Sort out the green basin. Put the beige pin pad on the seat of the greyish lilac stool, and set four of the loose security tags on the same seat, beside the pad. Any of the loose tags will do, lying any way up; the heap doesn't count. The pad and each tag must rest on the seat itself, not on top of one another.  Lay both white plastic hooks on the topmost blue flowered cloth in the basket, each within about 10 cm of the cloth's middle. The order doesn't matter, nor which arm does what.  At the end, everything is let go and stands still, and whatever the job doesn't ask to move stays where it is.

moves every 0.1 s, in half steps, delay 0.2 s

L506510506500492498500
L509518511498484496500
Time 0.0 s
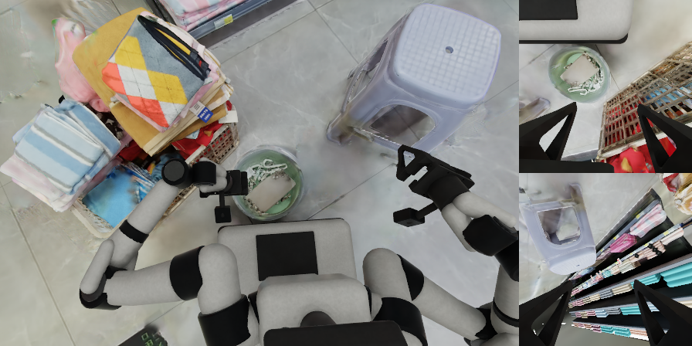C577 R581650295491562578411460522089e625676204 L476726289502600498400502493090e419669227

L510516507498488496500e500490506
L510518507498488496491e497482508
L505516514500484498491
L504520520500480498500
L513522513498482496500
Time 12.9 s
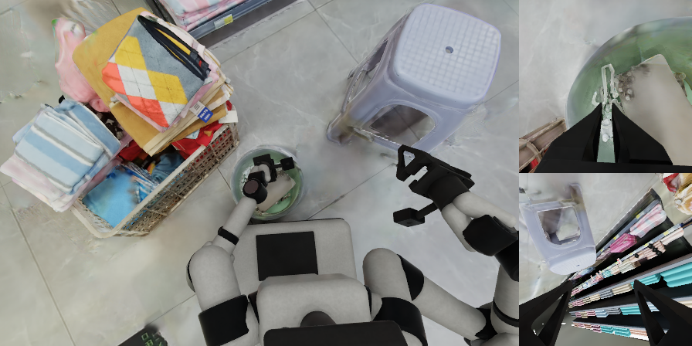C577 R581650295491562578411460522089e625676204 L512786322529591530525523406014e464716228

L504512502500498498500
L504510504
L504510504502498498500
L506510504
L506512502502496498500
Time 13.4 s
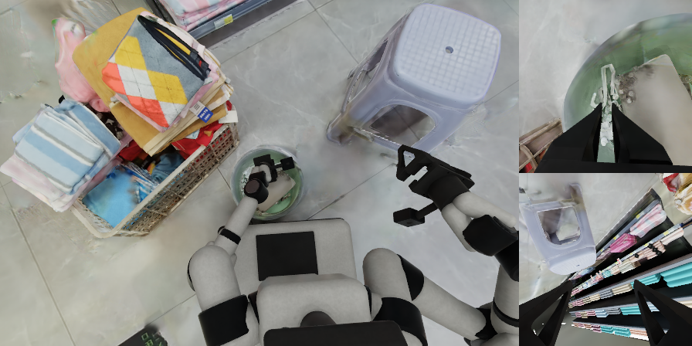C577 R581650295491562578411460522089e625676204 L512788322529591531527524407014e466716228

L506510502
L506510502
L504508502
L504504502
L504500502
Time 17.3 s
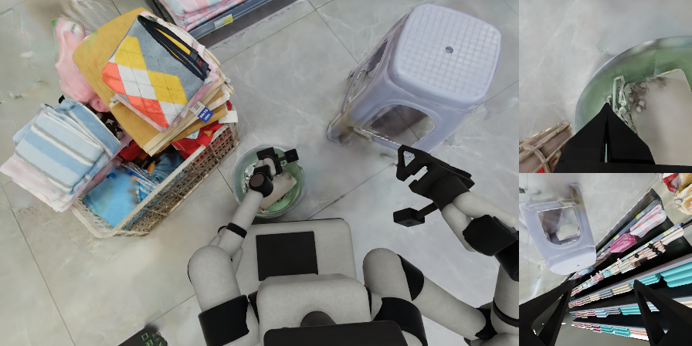C577 R581650295491562578411460522089e625676204 L515784328528589535531526409000e470716232

L498482476
L498482476
L498482478
L497492482
L499500488
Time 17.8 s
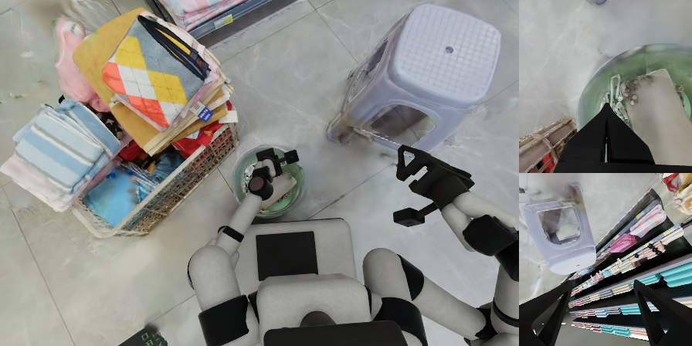C577 R581650295491562578411460522089e625676204 L515778325529589535531526408000e467716229

L499506488
L501506490
L501504490
L501504490
L501504492
L502502496
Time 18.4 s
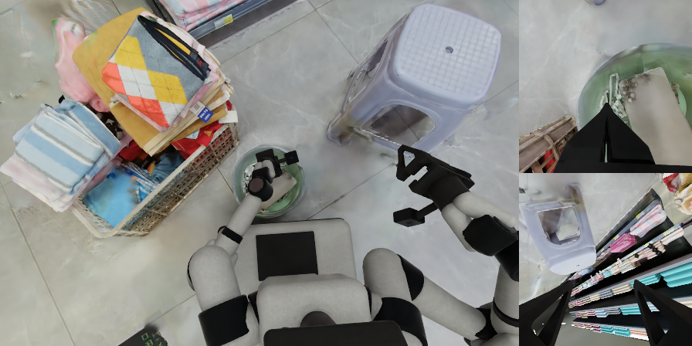C577 R581650295491562578411460522089e625676204 L515778324529590534531525408000e466716229

hold
hold
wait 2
L498498500e494498500
L492492499502502500500e482492503
L482486497506506502500e462484503
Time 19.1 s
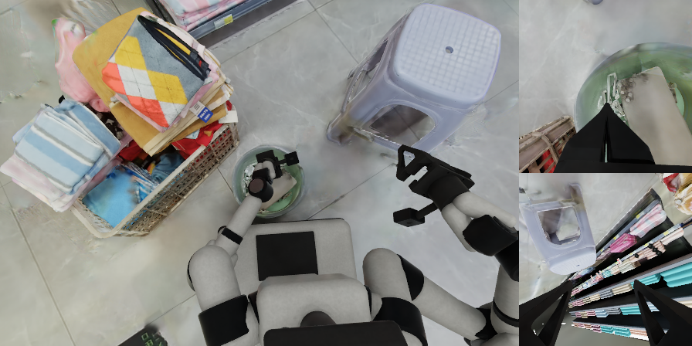C577 R581650295491562578411460522089e625676204 L515778324529590533530524408000e463715228

L470478498510508505500e441472508
L458470497510510505500e427460510
L446466492510510507500e415446512
L437464483508510507500e407432511
L428462472505508508500e403416509
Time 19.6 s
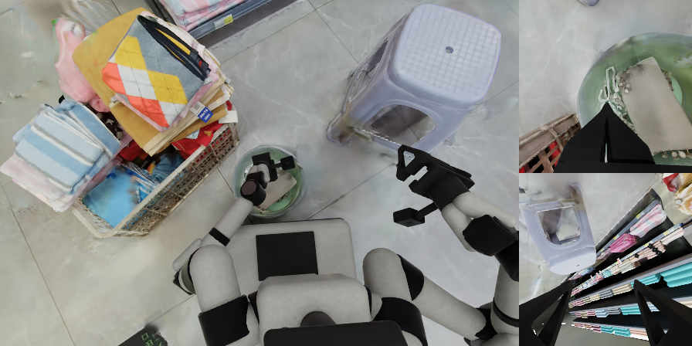C577 R581650295491562578411460522089e625676204 L509773320530589535522529407000e451707229

L412458467503506510500e403400507
L403454458499502512500e408386503
L393450454497498514500e418374498
L390446447495494514500e429366491
L386442445493488514500e443360484
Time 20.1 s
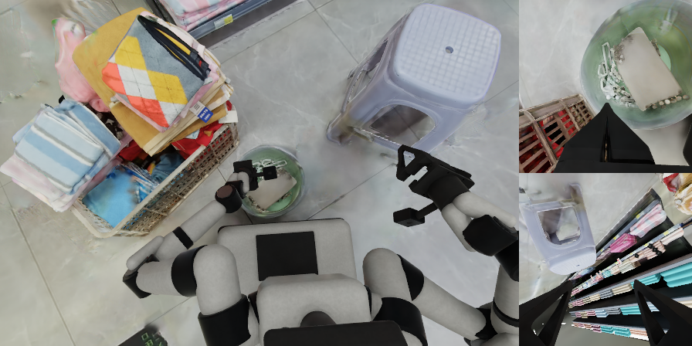C577 R581650295491562578411460522089e625676204 L488762307525591532516529406000e428680229

L388438443493484515500e458360479
L394436444493482515500e472366472
L402436446495478514500e484374469
L414438449497476514500e495388465
L427442456497478512500e503404466
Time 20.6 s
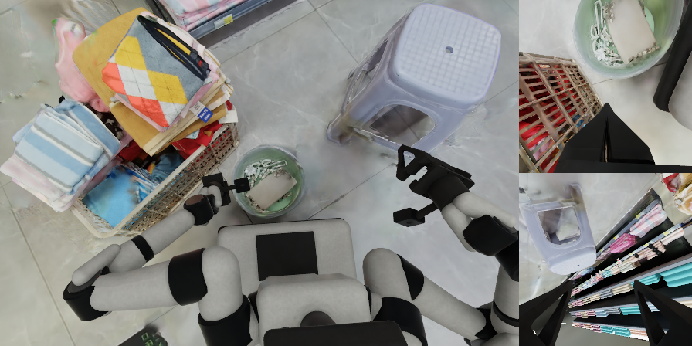C577 R581650295491562578411460522089e625676204 L466749293513595527526523406000e419652225

L444450466497482508500e506422470
L458462477500486506500e508444477
L475474490502490504500e505468486
L492488499e502488494
L498496502
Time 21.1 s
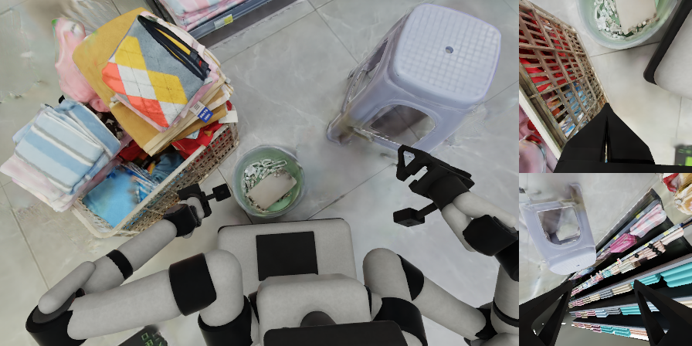C577 R581650295491562578411460522089e625676204 L453739283502597525538522410000e420634219

L500496506
L500496506
L500498506
L500498506
hold
hold
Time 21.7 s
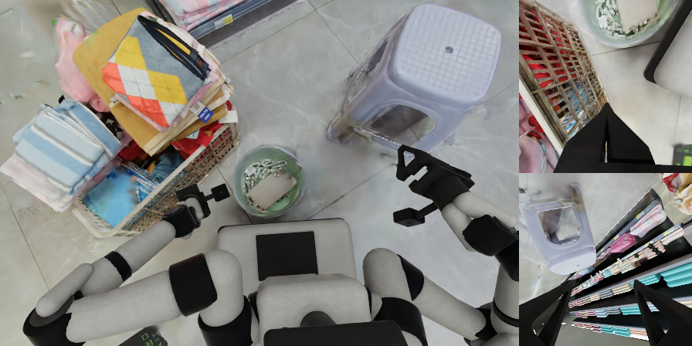C577 R581650295491562578411460522089e625677204 L453739283502597526538523410000e420633218

R502500502e500500500
R506504506498502502500e500502502
R509508511498504504500e500502502
R517512517498506506500e500504504
R520514524495508508500e502506506
R526518530493510512500e501506508
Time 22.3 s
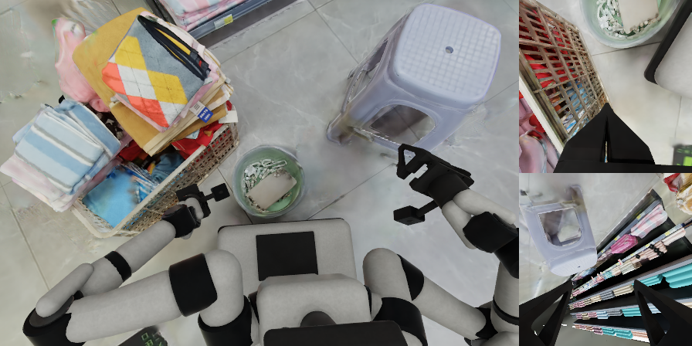C577 R583652297492563577412459525089e625677205 L453738283502597526538523411000e420633218

R528522532493510512500e501508510
R531528536493512514500e501510510
R533530539493514514500e501512510
R533538543493514515500e501512512
R533544545491514515500e501514514
